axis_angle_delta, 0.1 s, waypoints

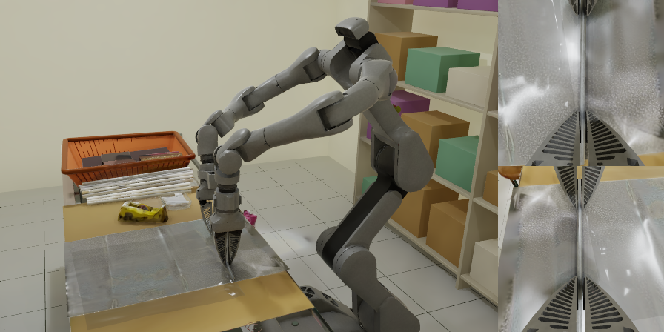R 522 47 26, 4 41 -91, 100 -6 2, 10. L 531 230 22, 2 -1 -100, -100 4 -2, 10. Base. Camera 900 1572 841, -29 -89 -34, -95 31 0

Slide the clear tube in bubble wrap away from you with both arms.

right position: 2.7 0.0 -0.1; rotation: 0.05 0.85 0.53 1.1; gripper: 1.1
left position: 2.6 0.0 0.0; rotation: 0.57 0.80 -0.20 0.7; gripper: 1.1
base: 0.0 0.0 0.0
